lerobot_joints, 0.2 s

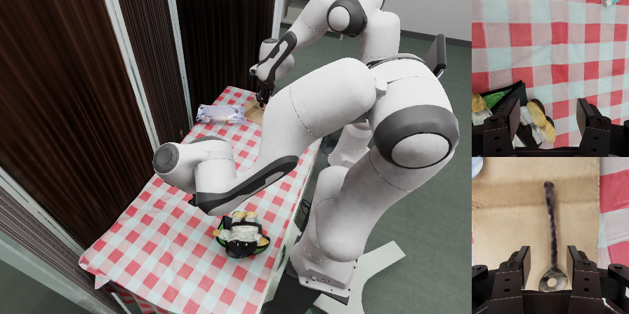R joints -2 14 -15 -139 9 152 -57, 470 -408 72, 1 1 -100, -23 -97 -1, 32. L joints 17 -17 -1 -151 -29 123 -9, 375 274 202, -2 -42 -91, -4 -91 42, 48. Camera 66 684 934, 31 -59 -75, -89 -46 0
{"right_j1.pos": -2.4, "right_j2.pos": 13.5, "right_j3.pos": -15.2, "right_j4.pos": -138.6, "right_j5.pos": 8.5, "right_j6.pos": 151.9, "right_j7.pos": -56.6, "right_grip.pos": 37, "left_j1.pos": 16.6, "left_j2.pos": -16.9, "left_j3.pos": -0.8, "left_j4.pos": -151.5, "left_j5.pos": -28.7, "left_j6.pos": 122.7, "left_j7.pos": -8.5, "left_grip.pos": 56}

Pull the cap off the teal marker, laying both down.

{"right_j1.pos": 2.5, "right_j2.pos": 4.5, "right_j3.pos": -16.2, "right_j4.pos": -140.6, "right_j5.pos": 2.6, "right_j6.pos": 144.9, "right_j7.pos": -37.4, "right_grip.pos": 37, "left_j1.pos": 16.6, "left_j2.pos": -16.9, "left_j3.pos": -0.8, "left_j4.pos": -151.5, "left_j5.pos": -28.7, "left_j6.pos": 122.7, "left_j7.pos": -8.5, "left_grip.pos": 56}
